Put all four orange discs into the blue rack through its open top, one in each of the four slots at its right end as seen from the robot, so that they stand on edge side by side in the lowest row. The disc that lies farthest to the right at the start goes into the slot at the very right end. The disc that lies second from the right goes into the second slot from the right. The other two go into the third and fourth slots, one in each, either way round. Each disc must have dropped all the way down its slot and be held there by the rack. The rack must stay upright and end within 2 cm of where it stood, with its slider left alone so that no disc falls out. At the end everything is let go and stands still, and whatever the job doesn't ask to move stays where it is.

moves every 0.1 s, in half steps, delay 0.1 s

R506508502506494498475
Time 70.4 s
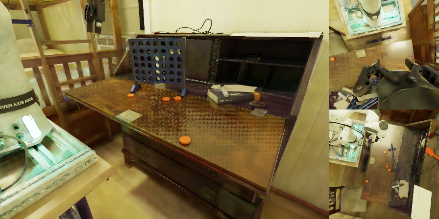C526 R431505428481598491435494576088e372414340

R514518503510490498475
R526534505522478493477
R534546504530470491487
R540554502536464490500
R538556498538460488500
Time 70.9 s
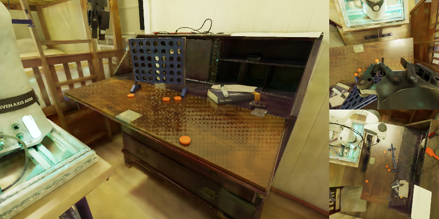C526 R436510430484599498429490569062e373415339

R536554498540460488500
R534554500539460486500
R532552503539460486500
R530552505541458486500
R528552507542458488500
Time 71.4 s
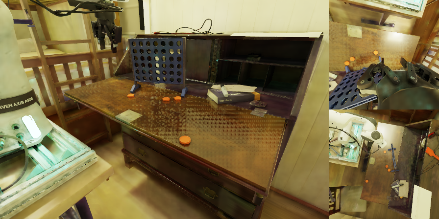C526 R444521430490598517414483548062e375416334

R528552509542458490500
R528552509542460490500
R531556511540460488500
R533558511540460488500
R534562510538460488500
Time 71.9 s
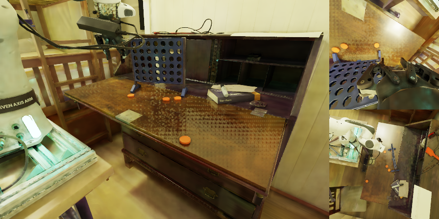C526 R449530431490593536405480523062e382416330

R536562508538460488500
R538564508537460486500
R538564508537462486500
R540562508537462484500
R542558510537462484500
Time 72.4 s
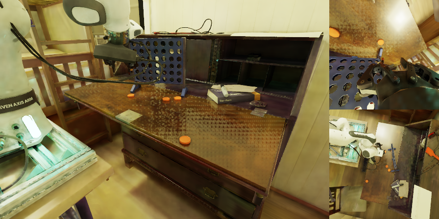C526 R454543431483582555401485493062e402419328

R540554510537464486500e617552477
R531534515530472491500e587546476
R525526517530476491500
R519520517528478493500
R517520515526480493500
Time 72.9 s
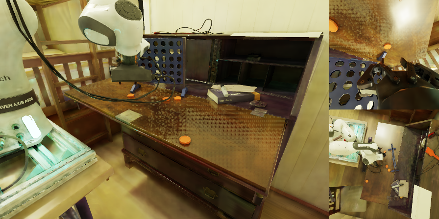C526 R459553430478574563404494474062e419425326

R515516515524482495500
R513512515522484495500
R509510514520486497500
R509510512518486497500
R507510512518484497500
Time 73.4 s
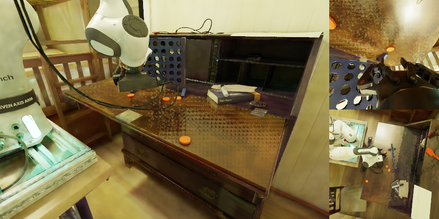C526 R460558431474568568406500465062e427432321

R506512510518484497500
R506506510516488497500
R506502510512490497500
R506498510510492500500
R506498508508494500500
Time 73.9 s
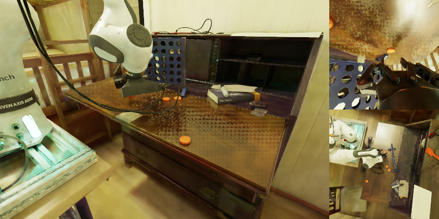C526 R460560431472565571408503460062e430436319

R506498506506494500500
R506498506506494498500
R504498506506496500500
R504498504
hold
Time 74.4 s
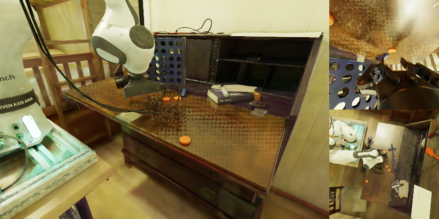C526 R461560432470564571409504459062e431437318

hold
hold
hold
hold
hold
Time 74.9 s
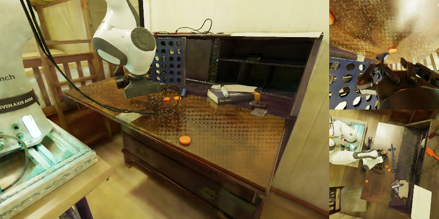C526 R461560432470562573409505458062e432439317

R494510502
R490520504
R488530507
R492534506
R496528508
R502524506
R506522506
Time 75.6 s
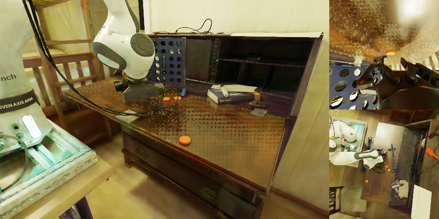C526 R458564433468562572410503457062e435441318

R508518504
R508518504
R508518504
R508518504
R508516504
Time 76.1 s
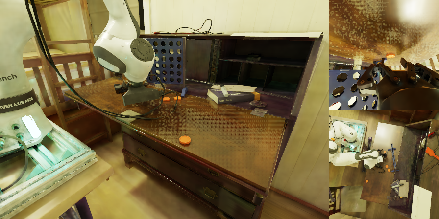C526 R458566433468562572410503457062e437443318

R508512504
R510508504
R510506504
R510504502
R506504502
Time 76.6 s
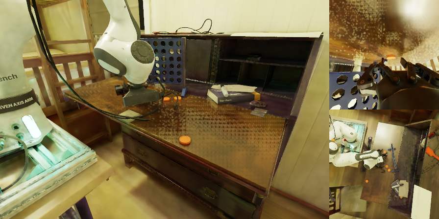C526 R459568433468562572410503457062e438444318

R502502502
hold
hold
hold
hold
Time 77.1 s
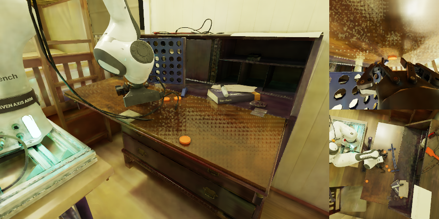C526 R460568433470562572409505458062e439445318

hold
R498500498500500500460
R498500498500500500460
R498500498500500500460
R498500498500500500460
R498500498500500500460
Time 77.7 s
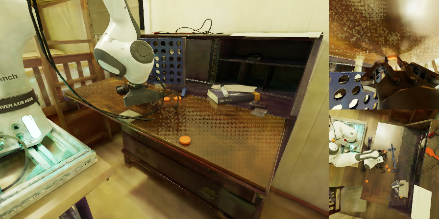C526 R460568433470562572409505458035e439445318

R498500498500500500470
R498500498500500500470
R498500498500500500470
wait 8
R500478498496502498490
R500454498494504498490
R502412498482514499490
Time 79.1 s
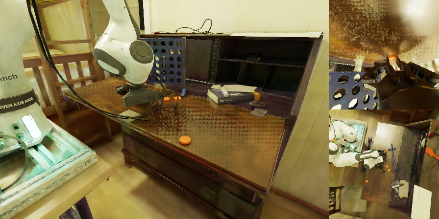C526 R459568433470562572409505458030e439445318

R504382496466524502490
R502366490452532504490
R493374480442534505490
R487386477436536509490e299360609
R489388476434540511490e304396597
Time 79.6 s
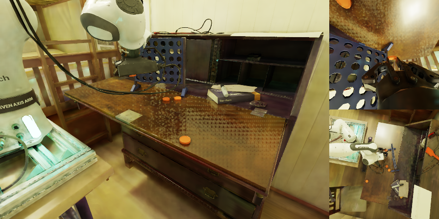C526 R464542436483570569404505471030e416428320

R497380482435544513490e323428580
R507368488436546511490e345452565
R522356495438548509490e377466562
R532350503442550509490
R543356512446548508490
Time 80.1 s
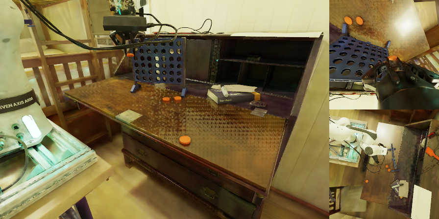C526 R465523434493588547401498490030e390416330

R551366520450546508490
R569382531450544508490
R586400542448542506490
R592438552452536508490
R589474558458530508490
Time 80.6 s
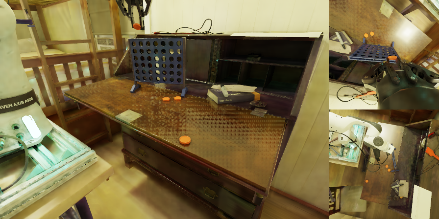C526 R475497434503597523401499516030e384413340

R577500557466524508490
R562508551470520507490
R540506542478516507490
R522508535484512507490
R509512530488508505490
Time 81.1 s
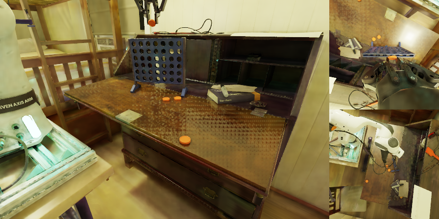C526 R490494439503600505404502529030e395411359

R499516524492506504490
R495516522494506504490
R495516524494506504490
R495518524496504504490
R497520526496504504490
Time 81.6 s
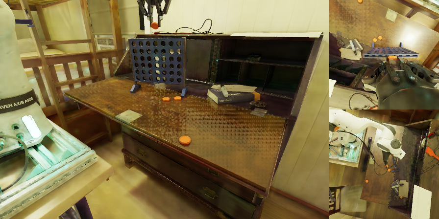C526 R493497440503600502405502531030e398411363

R497516528
R495512530
R493508530
R493504530
R491502530
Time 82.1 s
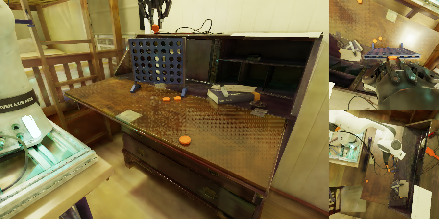C526 R494499439502600501405502531030e399411365

R491502530
R491502524
R491500516
R492500508
R492498500
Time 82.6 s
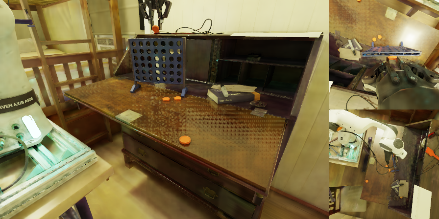C526 R493500443502600500405502532030e400411367

R494496496
R494496494
R496498496
R498498496
R498498496
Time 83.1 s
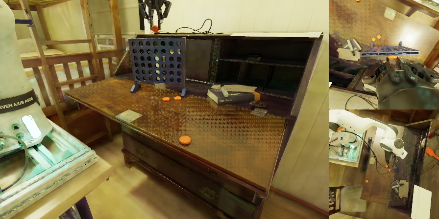C526 R493499444501600500405501532030e400411367

R498498496
R498498496
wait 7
R498504498
R500512494500498498490
R500520490502496496490
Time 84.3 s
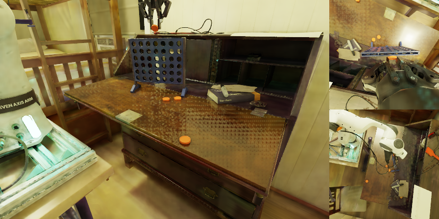C526 R493499443501600500405501533030e400411367

R499524488
R502528490502496496490
R506524492502496496490
R508522494502496494490
R510518496502494494490
